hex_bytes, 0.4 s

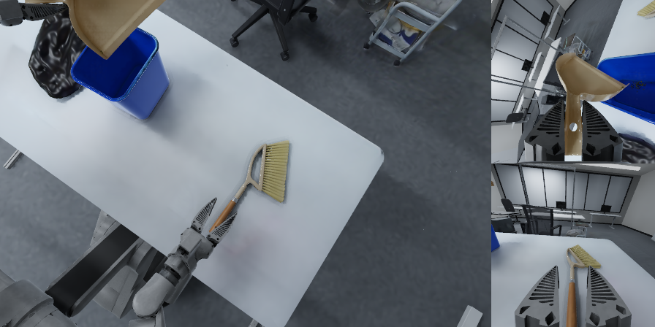R -68 978 38, 54 42 73, 82 -7 -57, 70. L -481 701 575, 52 60 62, -3 73 -68, 45. Camera 1104, 0 98 18, 100 0 0

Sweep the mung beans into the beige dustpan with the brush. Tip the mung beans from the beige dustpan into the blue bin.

80080080080080080067183680680F7F37AD84CB88
